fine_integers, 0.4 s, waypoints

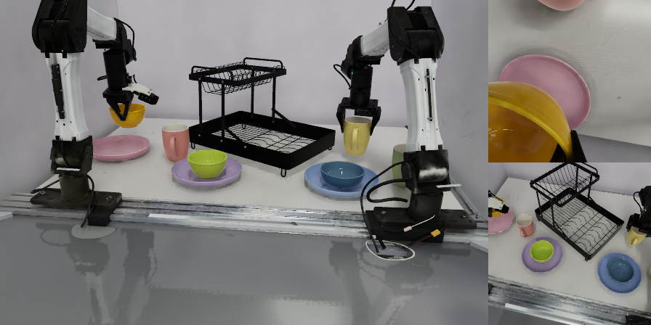R 396 -303 102, 15 -4 -99, 20 98 -1, 81. L 321 398 144, 10 1 -99, -99 -8 -10, 4. Camera -853 -112 498, 92 11 -38, 12 -99 0
39556,-30295,10186,3062,29687,-383,8089,32051,39830,14369,-22554,20709,-1028,404

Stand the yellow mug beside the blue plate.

39511,-30336,11832,3168,29349,-263,3963,33584,43630,9178,-24167,18833,-912,0
